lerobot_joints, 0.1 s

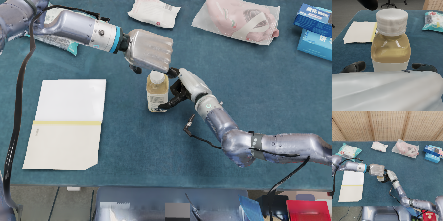R joints 54 -109 26 -81 -31 51 -12, 429 46 87, -3 90 -43, 100 4 0, 86, tips -13 78 135, -24 148 141, -30 75 97, -42 82 78, -56 78 66. L joints -85 -75 18 -48 127 72 -27, 425 65 198, 0 0 -100, -17 -99 0, 66, tips 6 83 130, 21 139 142, 26 80 93, 40 85 77, 55 82 65. Camera 22 16 845, 42 2 -91, 4 -100 0
{"right_j1.pos": 54.4, "right_j2.pos": -109.1, "right_j3.pos": 25.9, "right_j4.pos": -81.1, "right_j5.pos": -31.5, "right_j6.pos": 50.7, "right_j7.pos": -12.0, "right_grip.pos": 82, "right_thumb_x.pos": -13.2, "right_thumb_y.pos": 78.0, "right_thumb_z.pos": 135.1, "right_index_x.pos": -23.8, "right_index_y.pos": 148.2, "right_index_z.pos": 141.1, "right_middle_x.pos": -29.7, "right_middle_y.pos": 75.1, "right_middle_z.pos": 97.5, "right_ring_x.pos": -41.8, "right_ring_y.pos": 81.9, "right_ring_z.pos": 77.7, "right_little_x.pos": -56.4, "right_little_y.pos": 78.0, "right_little_z.pos": 66.2, "left_j1.pos": -84.8, "left_j2.pos": -74.7, "left_j3.pos": 18.2, "left_j4.pos": -48.3, "left_j5.pos": 127.4, "left_j6.pos": 72.1, "left_j7.pos": -27.1, "left_grip.pos": 64, "left_thumb_x.pos": 5.7, "left_thumb_y.pos": 82.7, "left_thumb_z.pos": 130.4, "left_index_x.pos": 20.9, "left_index_y.pos": 138.8, "left_index_z.pos": 141.9, "left_middle_x.pos": 26.5, "left_middle_y.pos": 79.7, "left_middle_z.pos": 92.7, "left_ring_x.pos": 40.2, "left_ring_y.pos": 85.1, "left_ring_z.pos": 76.5, "left_little_x.pos": 55.0, "left_little_y.pos": 81.8, "left_little_z.pos": 64.6}

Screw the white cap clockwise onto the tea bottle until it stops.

{"right_j1.pos": 53.7, "right_j2.pos": -108.4, "right_j3.pos": 25.9, "right_j4.pos": -82.2, "right_j5.pos": -32.5, "right_j6.pos": 50.9, "right_j7.pos": -11.5, "right_grip.pos": 91, "right_thumb_x.pos": -13.2, "right_thumb_y.pos": 77.6, "right_thumb_z.pos": 135.4, "right_index_x.pos": -23.8, "right_index_y.pos": 148.2, "right_index_z.pos": 141.1, "right_middle_x.pos": -29.6, "right_middle_y.pos": 75.1, "right_middle_z.pos": 97.4, "right_ring_x.pos": -41.8, "right_ring_y.pos": 81.9, "right_ring_z.pos": 77.6, "right_little_x.pos": -56.4, "right_little_y.pos": 78.0, "right_little_z.pos": 66.2, "left_j1.pos": -84.4, "left_j2.pos": -68.5, "left_j3.pos": 19.2, "left_j4.pos": -52.1, "left_j5.pos": 128.6, "left_j6.pos": 75.1, "left_j7.pos": -27.0, "left_grip.pos": 70, "left_thumb_x.pos": 5.6, "left_thumb_y.pos": 83.4, "left_thumb_z.pos": 129.7, "left_index_x.pos": 20.9, "left_index_y.pos": 138.7, "left_index_z.pos": 141.9, "left_middle_x.pos": 26.5, "left_middle_y.pos": 79.7, "left_middle_z.pos": 92.6, "left_ring_x.pos": 40.2, "left_ring_y.pos": 85.1, "left_ring_z.pos": 76.5, "left_little_x.pos": 55.0, "left_little_y.pos": 81.8, "left_little_z.pos": 64.6}
